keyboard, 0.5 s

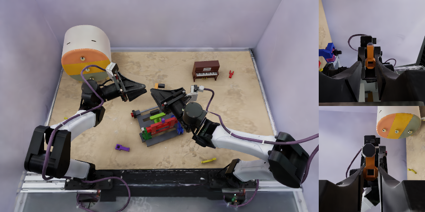R -13 676 436, -53 0 85, 5 100 3, 23. L -64 682 462, 91 -8 40, -8 -100 -2, 25. Camera 966, 0 87 49, 100 0 0

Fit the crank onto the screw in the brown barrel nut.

R> x23 L> f1
